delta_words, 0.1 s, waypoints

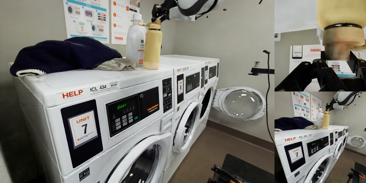R 97 -125 801, -41 46 79, -89 0 -46, 40. Camera 136, 2 34 94, 100 -6 0

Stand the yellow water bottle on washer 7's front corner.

R right 5 down 4 near 9 tipaway 0 close 39
